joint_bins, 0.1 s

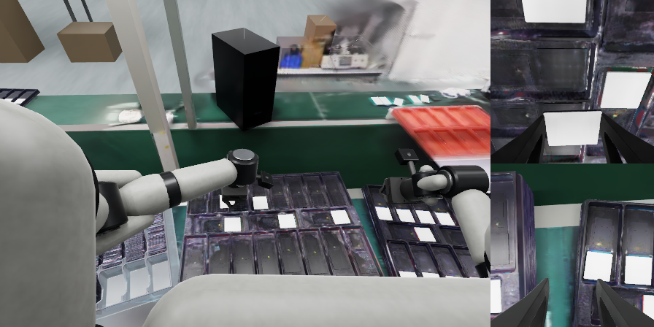R joints 12 37 18 -118 31 69 -8, 491 -373 90, 52 1 -85, 1 -100 -1, 41. L joints -33 23 -61 -92 -43 61 -75, 485 90 54, 0 10 -99, -99 -11 -1, 46. Torso joints 720. Base. Camera 62 56 656, 69 -1 -73, 1 -100 2

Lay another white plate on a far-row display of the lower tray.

128 128 128 128 128 128 128 119 128 123 128 134 127 127 128 122 128 128 128 128
